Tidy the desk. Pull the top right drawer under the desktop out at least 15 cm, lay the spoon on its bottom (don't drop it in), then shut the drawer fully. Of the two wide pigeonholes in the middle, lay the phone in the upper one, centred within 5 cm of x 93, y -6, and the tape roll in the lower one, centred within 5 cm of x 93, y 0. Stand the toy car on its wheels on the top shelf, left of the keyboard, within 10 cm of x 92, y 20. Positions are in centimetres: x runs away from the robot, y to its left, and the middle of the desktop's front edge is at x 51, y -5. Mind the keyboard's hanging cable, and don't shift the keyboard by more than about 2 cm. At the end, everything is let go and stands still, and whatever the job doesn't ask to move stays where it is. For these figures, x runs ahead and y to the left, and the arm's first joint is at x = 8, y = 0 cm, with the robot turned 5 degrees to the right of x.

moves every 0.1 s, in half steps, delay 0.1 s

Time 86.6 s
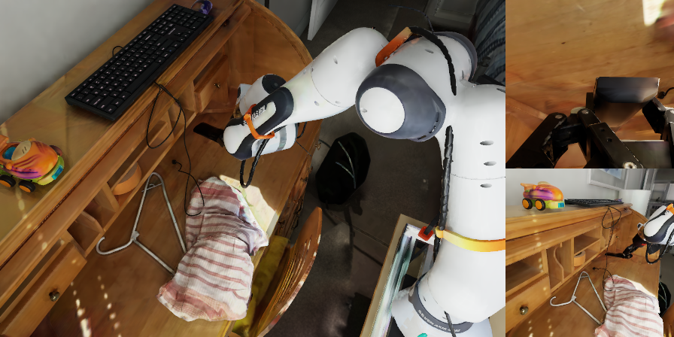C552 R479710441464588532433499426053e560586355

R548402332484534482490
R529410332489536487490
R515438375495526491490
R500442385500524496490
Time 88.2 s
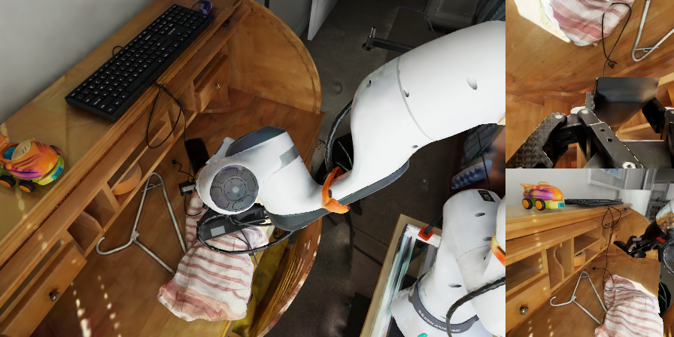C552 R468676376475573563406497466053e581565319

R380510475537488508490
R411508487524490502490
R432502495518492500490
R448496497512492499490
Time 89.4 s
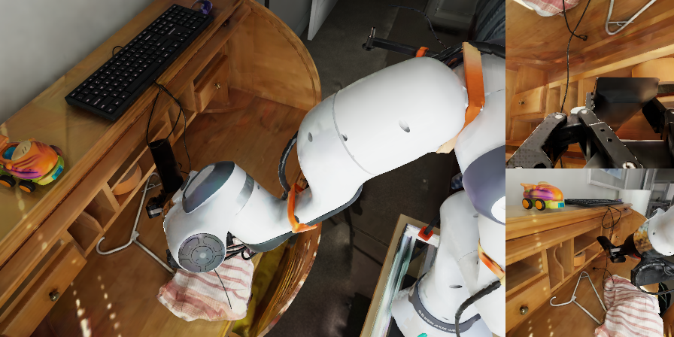C552 R451678371468559575408500461053e565570316

R506496503
R506496501
R506496501
R506496501
R506496501
R506496501
R506496501
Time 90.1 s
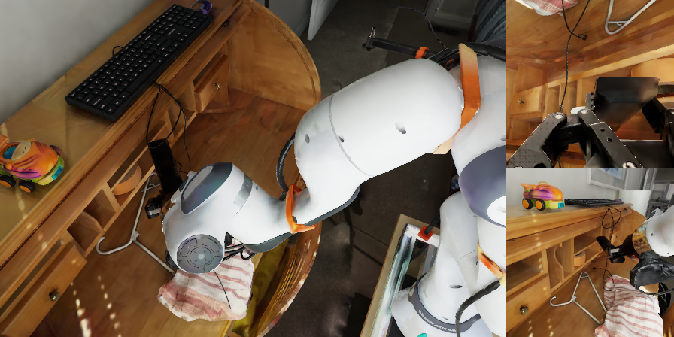C552 R450678372468558575408501460053e565570316

R508496501
R508498501
R508500501
R508502501
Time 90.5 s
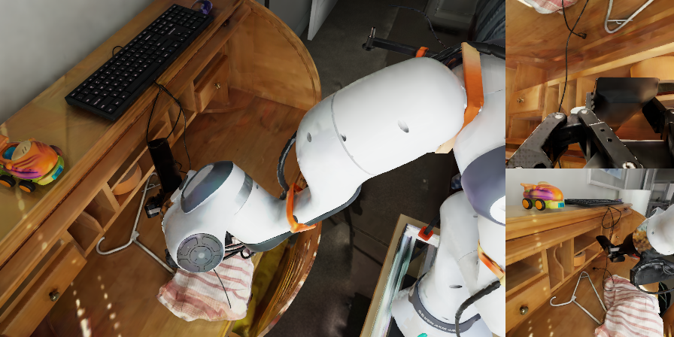C552 R450677372468558575408501460053e565570316

R506504501
R504504500
R500502500
hold
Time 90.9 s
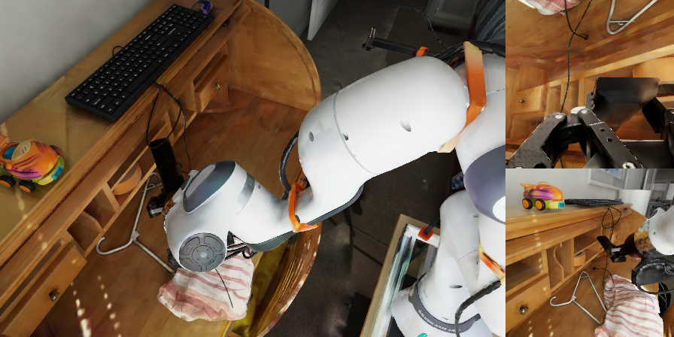C552 R451677372468558575408501460053e566569316

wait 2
R487500507
R476500514498498502490
R447502531498492502490
R417504548498486502490
R391508563500482500490
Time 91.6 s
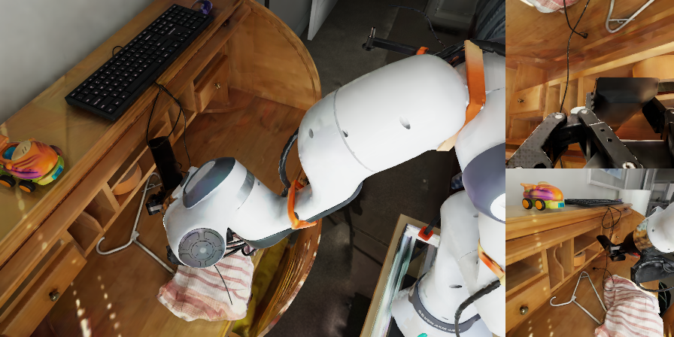C552 R450676374467559574409500459053e565570317

R374516571500480500490
R377522564502482500490
R386526555502484500490
R399528542502488500490
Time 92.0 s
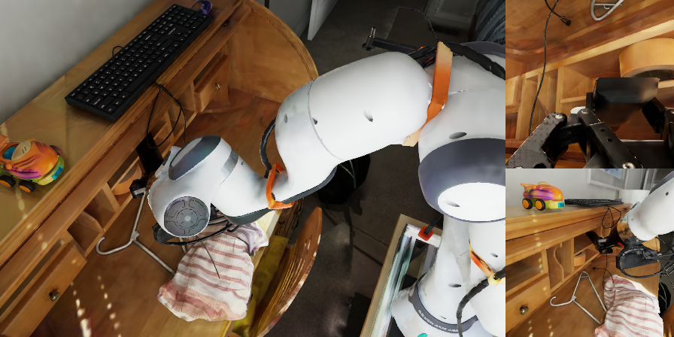C552 R437675383462559571412500453053e557574320

R408530533500490500490
R423530526500492500490
R433530521
R446528513
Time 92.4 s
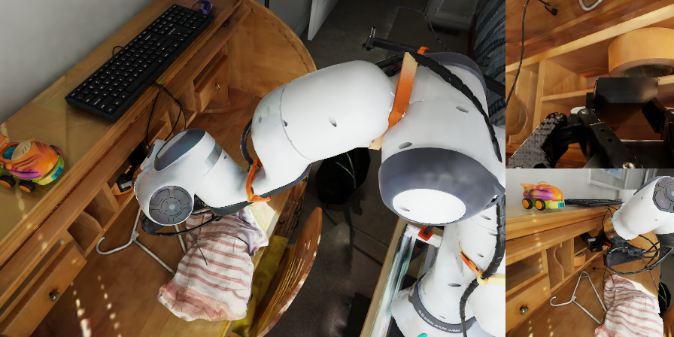C552 R428677389459558570414501449053e550579322

R455526507
R464522502
R470518499
R474516499
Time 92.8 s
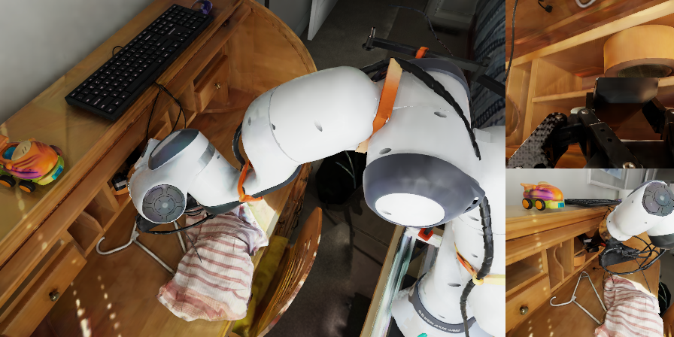C552 R425679390459558570414501449053e547581323

R476516498
R478516498
R478518498
R482518498498498502519
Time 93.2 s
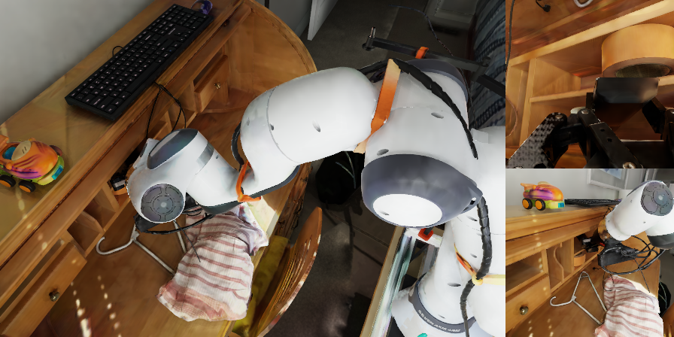C552 R424679390459558570414501449053e546582323

R486514501498500500519
R492506501500500500519
R496502500500500500514
hold
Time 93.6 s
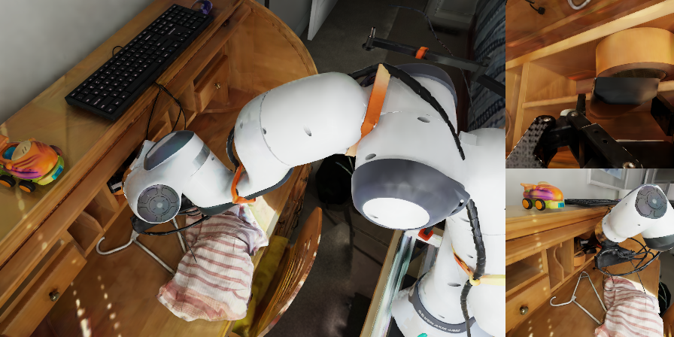C552 R422681390458559569414501448070e544584323

R504500496
R504500496
R504500498
R504500498
R504500498
R504500498
R504500498
R504500498
R504500498
R504500498
R504500498
R504500498
R504500498
R504498498
R502498498
R502496498
R502496498
R502496498
hold
